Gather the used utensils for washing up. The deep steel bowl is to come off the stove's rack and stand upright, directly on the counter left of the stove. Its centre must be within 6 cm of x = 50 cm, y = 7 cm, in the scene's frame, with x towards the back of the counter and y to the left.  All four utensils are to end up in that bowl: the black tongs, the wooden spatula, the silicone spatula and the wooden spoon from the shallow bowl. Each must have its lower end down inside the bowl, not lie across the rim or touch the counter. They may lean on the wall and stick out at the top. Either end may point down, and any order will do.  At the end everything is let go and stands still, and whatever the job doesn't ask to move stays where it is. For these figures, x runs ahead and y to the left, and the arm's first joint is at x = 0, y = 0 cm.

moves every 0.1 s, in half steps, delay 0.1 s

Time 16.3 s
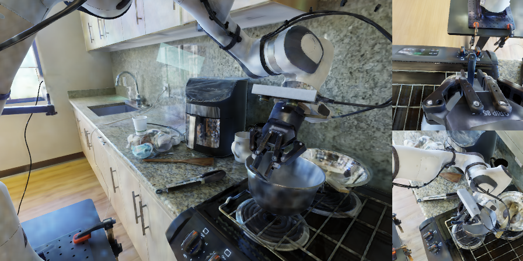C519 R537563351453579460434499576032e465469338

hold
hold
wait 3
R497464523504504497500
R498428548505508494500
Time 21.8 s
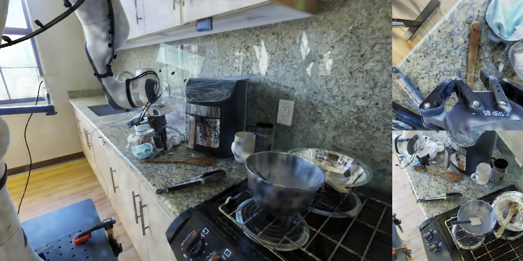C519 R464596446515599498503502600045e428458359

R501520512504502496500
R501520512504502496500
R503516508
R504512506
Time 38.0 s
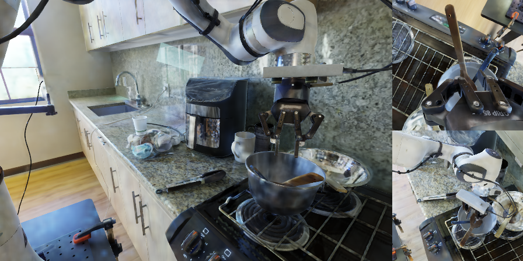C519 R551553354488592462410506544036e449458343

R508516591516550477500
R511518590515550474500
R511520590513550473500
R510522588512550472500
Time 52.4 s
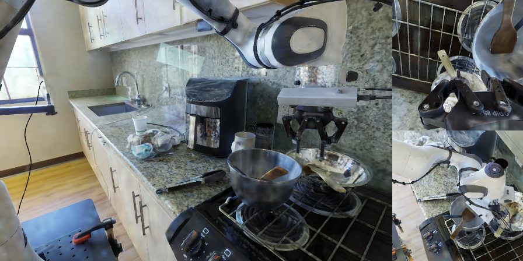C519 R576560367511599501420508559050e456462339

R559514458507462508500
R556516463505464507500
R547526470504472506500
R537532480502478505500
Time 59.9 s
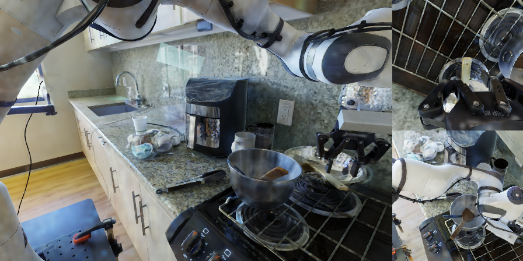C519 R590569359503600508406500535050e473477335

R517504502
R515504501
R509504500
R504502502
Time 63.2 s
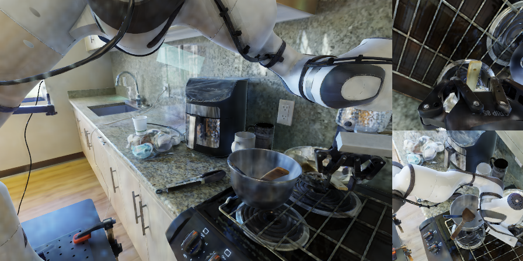C519 R593581361503600508406500533050e476483336

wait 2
R497496501
R498496499
R498496499
R498496499
R498496499
R498496499
R498496499500498500460
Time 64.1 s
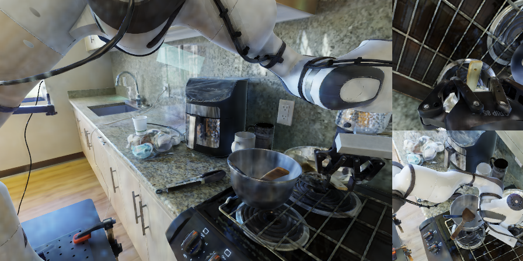C519 R593581361503600509406500533050e476483336

R498498499500498500460
R496498498499500502460
R496500498499500502464
R496500498499500502474
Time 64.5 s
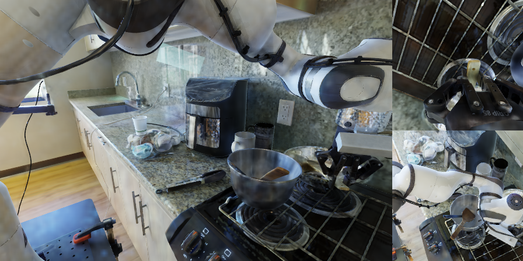C519 R593581361504600509406500533026e476483336

R496500498499500502474
R496500498499500502474
hold
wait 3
R496456494
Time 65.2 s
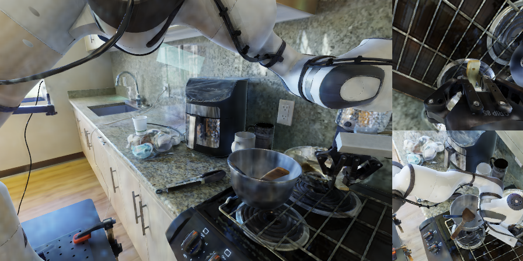C519 R593581361503600509405500533026e476483336

R495410488
R496370482
R498344477
R502382479
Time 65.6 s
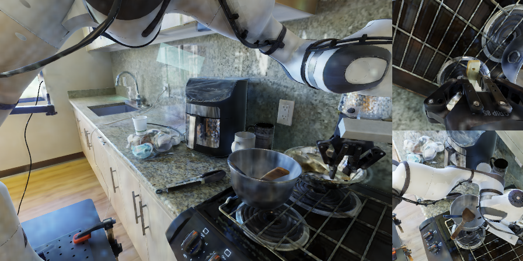C519 R591570361502599510405499532026e474479335

R505432485
R510480489
R513506493
R513512496
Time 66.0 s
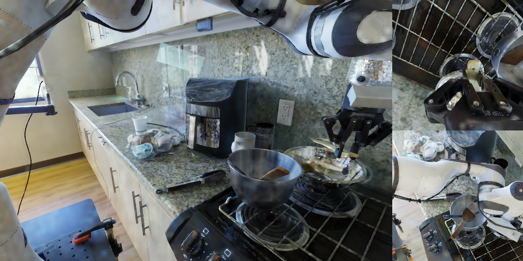C519 R590557359502599510405499532026e471473333

R514508498
R513500500
R513496502
R508494502
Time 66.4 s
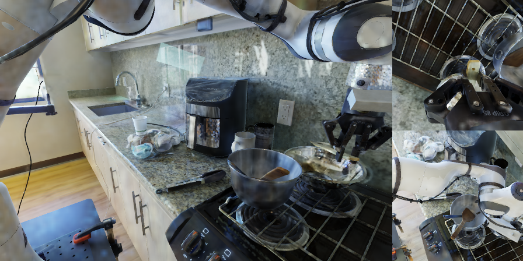C519 R591559358502600509405499532026e472475333

R504496500
hold
hold
hold
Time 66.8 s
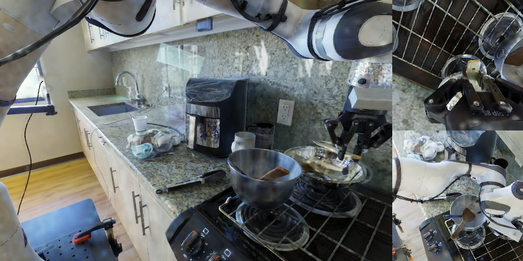C519 R592558358503600509406500533026e472475333

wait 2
R479490479502488501490
R463480457502478501490
R452474444502472501490
R433466433502466501490
R419462430504460502490
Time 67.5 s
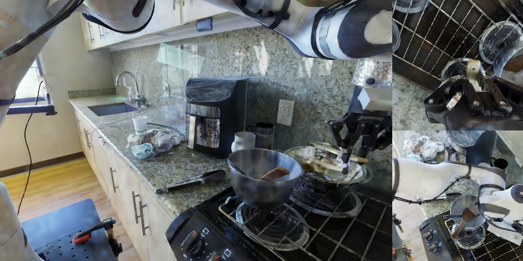C519 R591557353502600508403500525026e471473331

R417466438504462500490
R412472438506462501490
R408478438506460501490
R417484447505462498490
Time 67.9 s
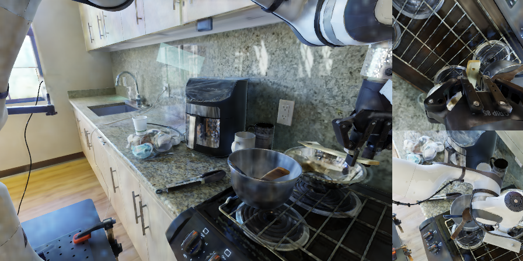C519 R584553342500600508400499508026e466465327

R413488445505460498490
R412492443505458498490
R420494453506464496490
R420502460498462495490
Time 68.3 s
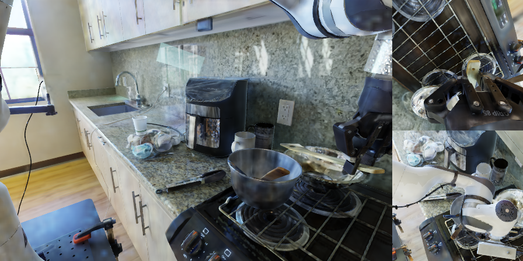C519 R575551332497600509400498491026e459459322

R415508469490460493490
R422518503479466489490
R433524536471474487490
R448518546477482488490
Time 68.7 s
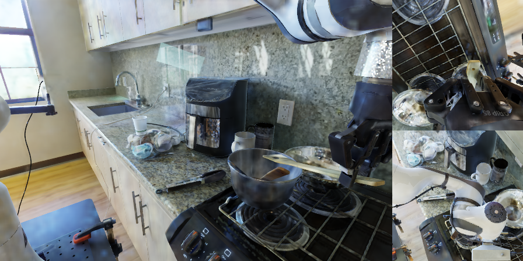C519 R567553326497600500403497475026e454455321

R458520553481490488490
R465518543485494490490
R470518532487498491490
R471516530488498492490
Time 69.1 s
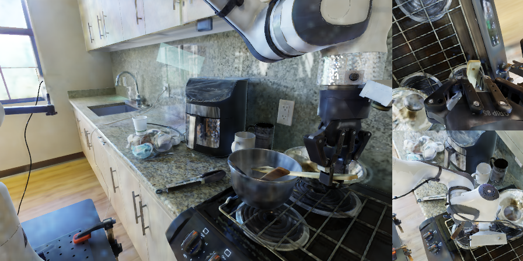C519 R564557332501599487405497470026e450453324

R477512524493498492490
R479512521496498494490
R479514516501498494490
R479516514
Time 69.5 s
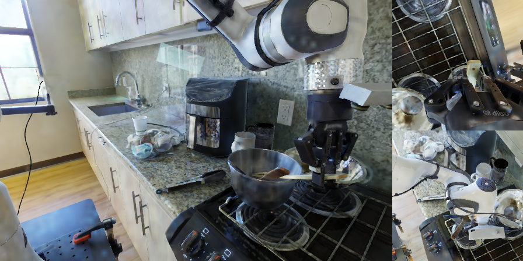C519 R563559335503598481404498471026e450453326

R481518515
R479520516
R479518514
R480514512501498498516
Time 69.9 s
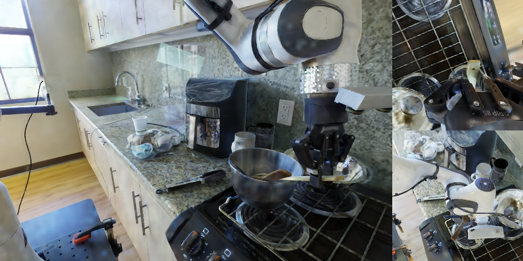C519 R563560336504598482404499471026e450453326

R482510509501498498516
R485508508501498498516
R485508508502498496509
R484508510
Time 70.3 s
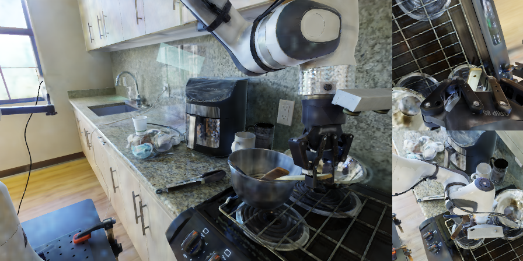C519 R562561336504598481404498471042e450453326

R485506508
R486500506
R489494504
R493490501
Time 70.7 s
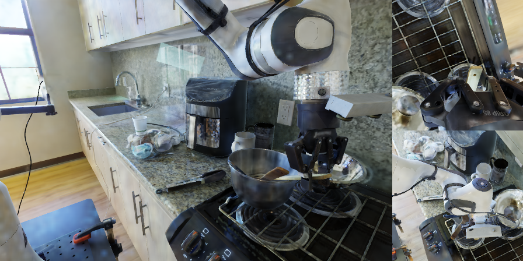C519 R561563337505598482405499470042e449453326

R496492498
hold
hold
R503504499
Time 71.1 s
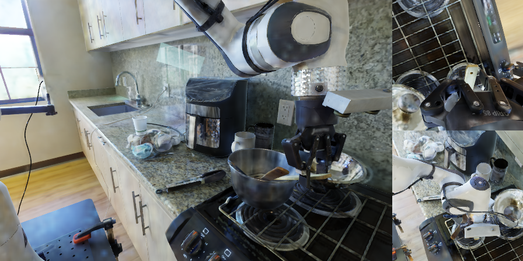C519 R560561337506598482405500470042e447451325

R504504500
R504504500
R504504500
R504504500
R504504500
R504504500
R504504500
R504502500
R504502500
R504500500
R504500500
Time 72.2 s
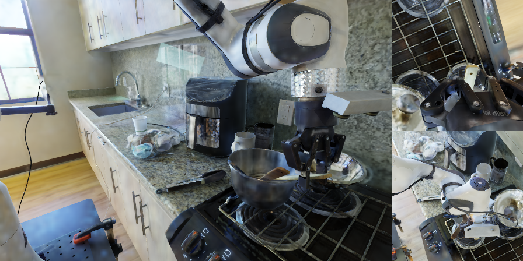C519 R560562337506598482405500470042e448452325

R504498500
R504498500
R492458521500504500500
R478420538499510502500
R445402560501524503508
R414396573503536504508
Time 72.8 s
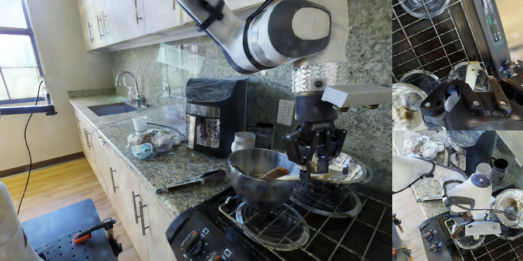C519 R560558340506598482404501473043e447451325

R398414570503542504505
R393434561503544504500
R406458540503536504500
R404478535503538504500
